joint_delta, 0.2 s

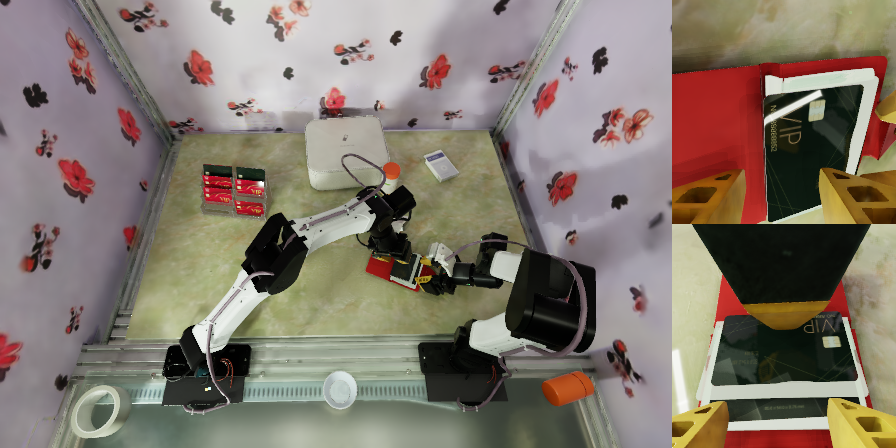R joints -19 85 24 -25 -55 -84, 216 -237 29, 32 76 -57, 92 -40 -2, 50. L joints -56 141 121 -55 22 -36, 250 -169 33, -18 -40 -90, -33 -84 44, 37. Camera -113 -2 851, 50 -1 -86, -1 -100 0

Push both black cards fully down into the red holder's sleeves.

R503522497529501500499 L497500496513499496499
